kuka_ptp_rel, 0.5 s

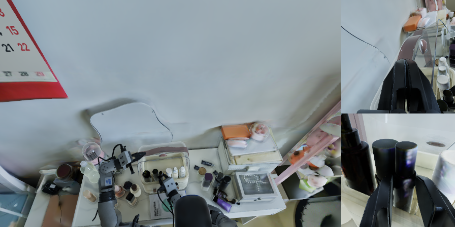R joints -43 -2 52 -20 36 33 -52, 295 109 183, 87 46 -14, 47 -88 0, 23. L joints -88 88 -52 28 -75 4 -73, 329 178 375, 40 -91 -12, -87 -34 -34, 0. Camera -64 76 1107, 65 -4 -76, -7 -100 -1

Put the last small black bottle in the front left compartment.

R: PTP_REL {A1 0.65, A2 -0.02, A3 0.76, A4 0.74, A5 -1.02, A6 -1.42, A7 0.08}
R: GRIP(38.1)
